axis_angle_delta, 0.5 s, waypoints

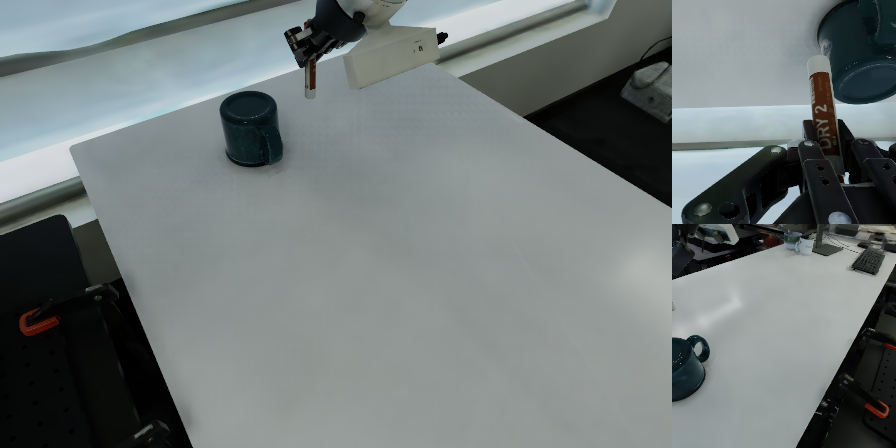R 600 221 183, -6 67 -74, -100 -6 2, 17. Camera 284 -313 506, 38 54 -75, 83 -56 2

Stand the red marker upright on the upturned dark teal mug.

position: -5.7 4.5 1.8; rotation: 0.02 -0.54 -0.84 2.4; gripper: 0.0
